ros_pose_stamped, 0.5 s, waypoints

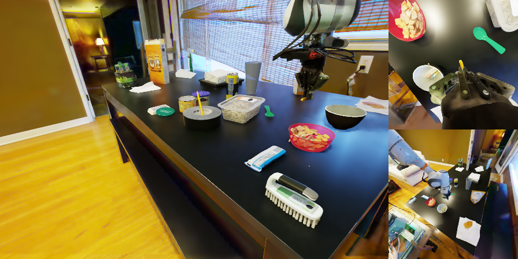R 453 -259 90, -3 0 -100, 93 -37 -3, 9. Camera 154 506 322, 73 -53 -44, -61 -79 -6
pose: {position: {x: 0.4528, y: -0.2588, z: 0.0898}, orientation: {x: -0.828, y: -0.560, z: 0.015, w: 0.008}}
gripper: {position: 0.0089}

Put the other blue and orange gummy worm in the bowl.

pose: {position: {x: 0.3624, y: -0.2636, z: 0.0954}, orientation: {x: -0.726, y: -0.687, z: -0.002, w: -0.001}}
gripper: {position: 0.0000}
